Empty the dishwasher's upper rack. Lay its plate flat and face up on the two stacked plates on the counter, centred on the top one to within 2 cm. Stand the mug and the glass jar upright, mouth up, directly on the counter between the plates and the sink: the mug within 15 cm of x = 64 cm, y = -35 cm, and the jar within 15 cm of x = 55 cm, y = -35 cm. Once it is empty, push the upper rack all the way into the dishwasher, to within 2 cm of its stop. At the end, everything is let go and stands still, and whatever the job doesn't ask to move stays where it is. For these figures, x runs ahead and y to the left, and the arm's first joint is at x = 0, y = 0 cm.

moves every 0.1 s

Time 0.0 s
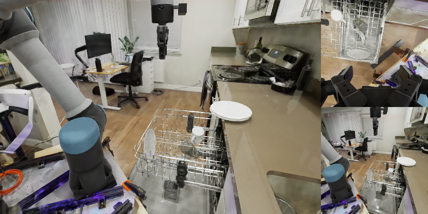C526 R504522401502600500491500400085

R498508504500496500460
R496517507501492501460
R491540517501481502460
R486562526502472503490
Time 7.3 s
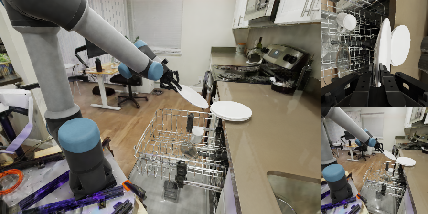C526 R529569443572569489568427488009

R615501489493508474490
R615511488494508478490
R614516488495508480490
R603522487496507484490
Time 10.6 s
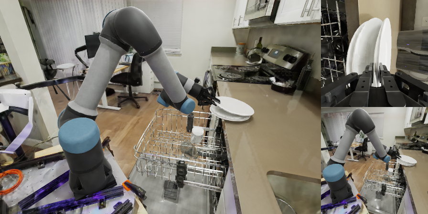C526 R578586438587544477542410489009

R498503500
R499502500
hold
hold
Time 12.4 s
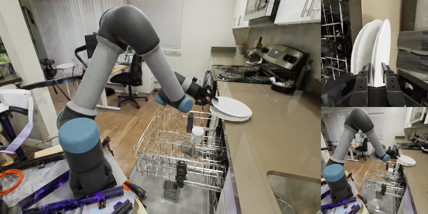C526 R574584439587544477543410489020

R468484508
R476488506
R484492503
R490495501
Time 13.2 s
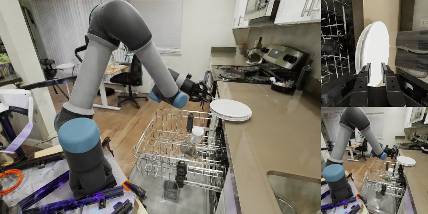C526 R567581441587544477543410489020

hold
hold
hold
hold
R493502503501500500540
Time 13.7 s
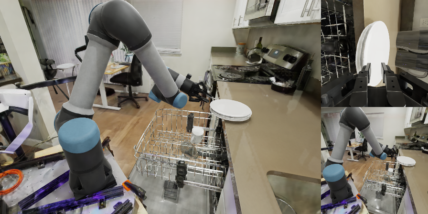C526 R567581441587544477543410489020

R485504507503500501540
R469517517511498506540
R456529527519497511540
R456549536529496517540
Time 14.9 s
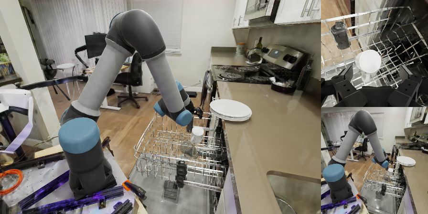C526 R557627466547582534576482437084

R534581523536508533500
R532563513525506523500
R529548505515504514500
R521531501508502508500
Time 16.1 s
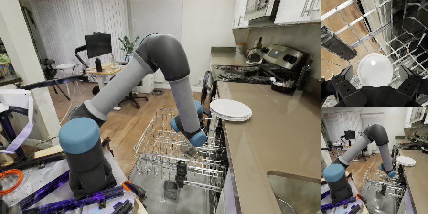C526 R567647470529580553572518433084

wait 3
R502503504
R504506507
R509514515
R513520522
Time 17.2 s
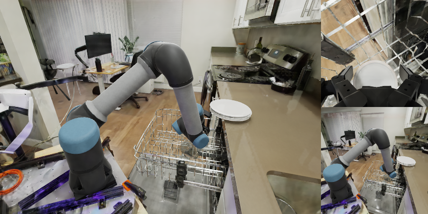C526 R570655475529580553572519433084

R488524496
R487520494
R489514495
R492509496
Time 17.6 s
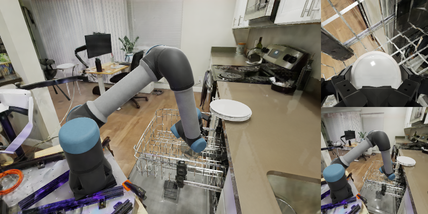C526 R568659475529580553572519433084

R495505497
R497503498
R498502499
hold
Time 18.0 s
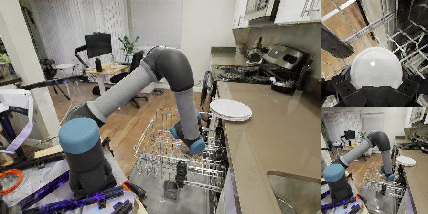C526 R567661474529580553572518433084

hold
hold
R501499500500500500460
R501499500500500500460
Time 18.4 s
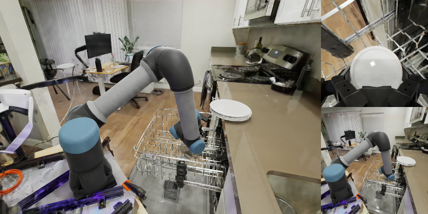C526 R567661474529580553572518433084

R501499501500500500460
hold
R501499501500500500460
R501499501500500500460
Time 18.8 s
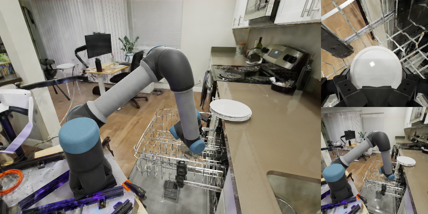C526 R567661474529580553572518433080

R500494500500500499460
R499489500500500498490
R497471499499500494490
R495454498498500490490
R490433496496499486490
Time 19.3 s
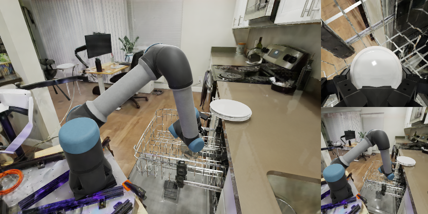C526 R566656473532579552572515433080

R486418494494497483490
R474410487490492484490
R464407480486488486490
R452408472481483489490
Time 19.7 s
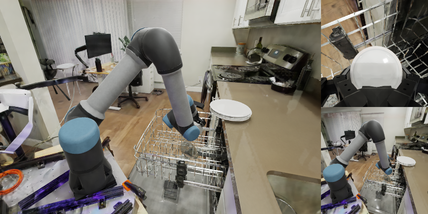C526 R561636470539579548577501436080

R443410466478479492490
R437412462476475494490
R434414459475473496490
R443416452475470498490
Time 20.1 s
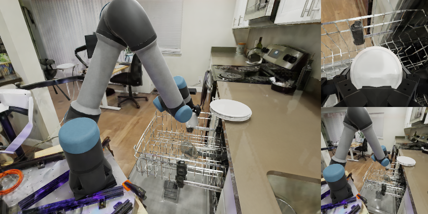C526 R547615461536585539587485453080

R453417446476468499490
R472419437476465501490
R488421428477463502490
R501422422479461504490
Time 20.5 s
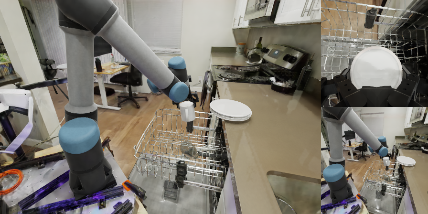C526 R539597447525592529596479483080

R510422418480460505490
R515422416483459506490
R518423416485458508490
R529433417488456509490
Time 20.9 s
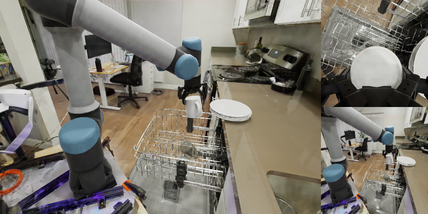C526 R543579427512597520597484520080

R539444419490455511490
R555461422494453512490
R569476425496451513490
R579488427500450514490
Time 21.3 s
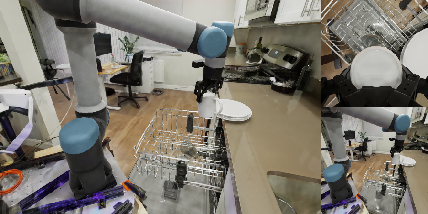C526 R555569408495599514583496556080

R586495428503450515490
R587501430507451515490
R587504432509452516490
R574515442509460513490
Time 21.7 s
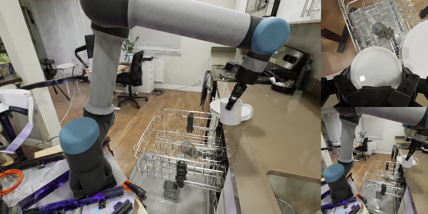C526 R576569392477596512553502585080

R561524452509467511490
R541528468506478507490
R525528480504487504490
R514521489502493502490
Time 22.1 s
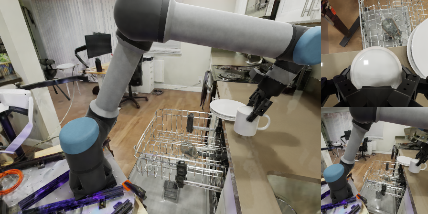C526 R587576383467594511534500594080

R507513495501497501490
R504506497
R503502499
R502500499
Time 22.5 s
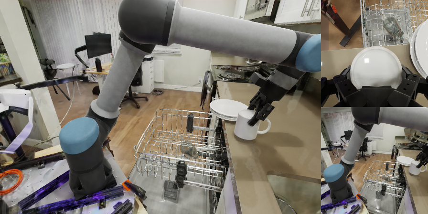C526 R588578382466593511532500595080

R502499499
R502498499
R502498499
hold
hold
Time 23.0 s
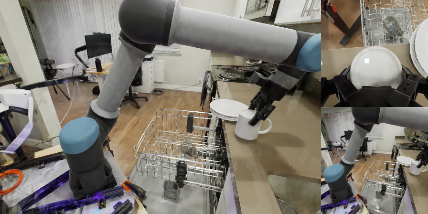C526 R588578382466593511532500595080

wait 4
R499505501
R499508501
R499512501
R498515501
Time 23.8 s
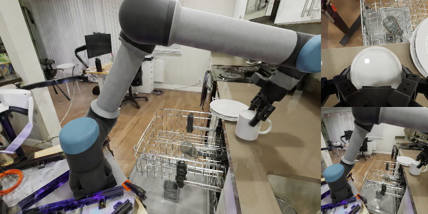C526 R589579382466594511532500595080

R498513501
R498510501
R498507501
R499504501
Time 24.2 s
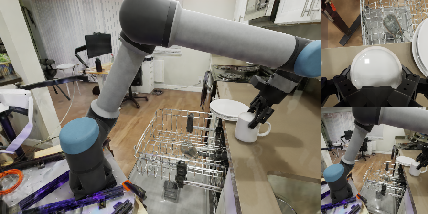C526 R589581382466594511532500595080

R499503501
hold
hold
hold
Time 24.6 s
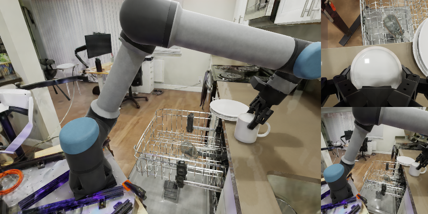C526 R588582382466593511532500595080

R500499501500500500514
R500499501500500500505
R500499501500500500505
R500499500500500500505
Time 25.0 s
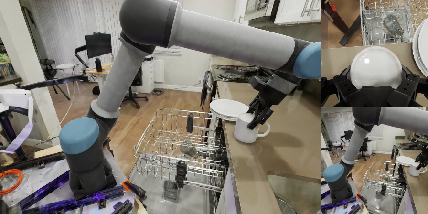C526 R588582382466593511532500595082

R500499500500500500505
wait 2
R500494500
R501489500
R499480500499499497500
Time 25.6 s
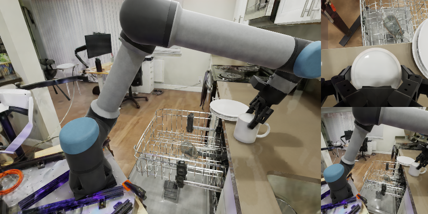C526 R588581382466593511532500595085

R497471501499497494500
R490473502496494484500
R483476504493492475500
R478486505490490466500
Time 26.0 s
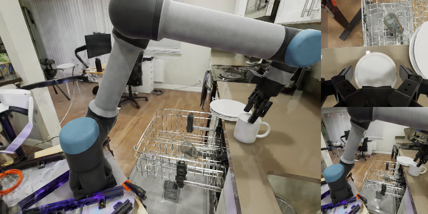C526 R586575383476597508528499596085

R475493506487489460500
R476500506486489455500
R477505505485489452500
R479508504485490451500
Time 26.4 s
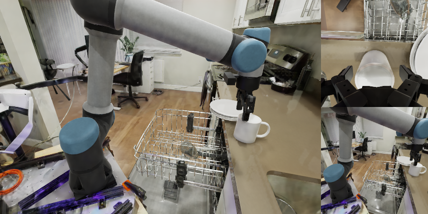C526 R582575384511599496519501598085

R480509504485491451500
R483510503486493451500
R485511502486495452500
R490512501487497451500
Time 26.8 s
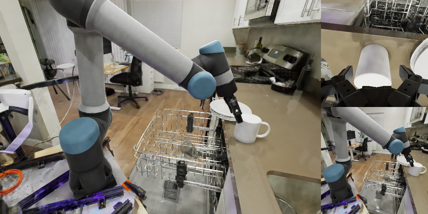C526 R579578385550586488514506599085

R493512500488498451500
R495513499489500451500
R496515498490501450500
R497516498492502449500
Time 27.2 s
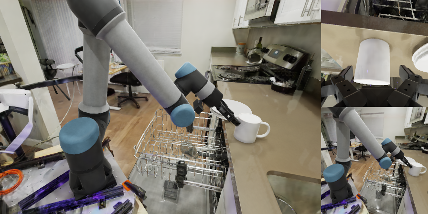C526 R579581386577561482516509598085

R496517498493503448500
R496517497495505447500
R494518497496506446500
R493517497497506452500
